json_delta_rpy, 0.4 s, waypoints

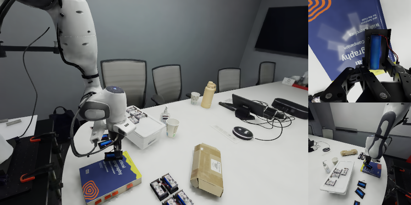R 447 -74 96, 1 0 -100, 30 95 0, 43. Camera 293 -611 664, 47 76 -45, 87 -49 8

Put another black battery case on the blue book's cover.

{"arm": {"position": {"x": 12.2, "y": -23.9, "z": -14.3}, "rotation": {"roll": -0.1, "pitch": 0.5, "yaw": 0.4}, "grip": 0.03}}
